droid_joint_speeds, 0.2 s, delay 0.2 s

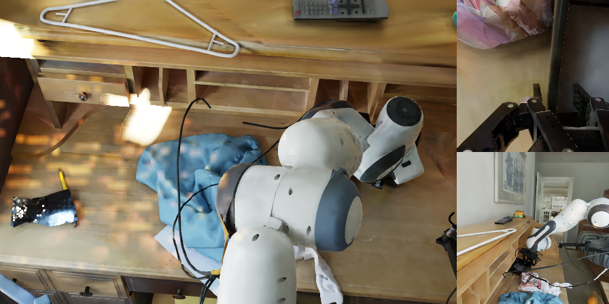R joints 9 44 -25 -99 34 149 61, 690 -164 38, 19 -1 -98, 98 -10 19, 35. Camera -188 -26 1352, 54 14 -83, 26 -97 0

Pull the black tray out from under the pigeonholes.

[0.04, -0.01, -0.04, 0.00, -0.04, -0.05, 0.04, 1.00]
